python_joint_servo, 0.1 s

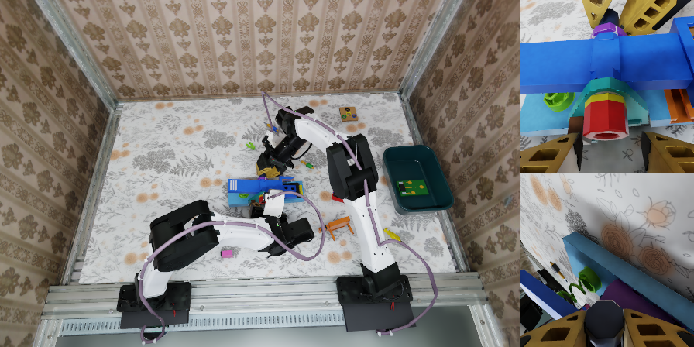R joints 22 138 112 -68 -48 13, 358 -9 65, -35 66 -67, 1 -71 -70, 21. L joints -75 117 67 -29 -58 -61, 249 -10 54, 84 16 -52, 4 -97 -23, 40. Camera -138 -9 939, 49 1 -87, -3 -100 -2
right.servo_j([0.379, 2.413, 1.954, -1.190, -0.844, 0.224])
right.gripper.move(0.021)
left.servo_j([-1.314, 2.041, 1.171, -0.499, -1.018, -1.058])
left.gripper.move(0.040)

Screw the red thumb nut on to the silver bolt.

right.gripper.move(0.018)
left.servo_j([-1.308, 1.948, 1.061, -0.257, -0.994, -1.036])
left.gripper.move(0.039)
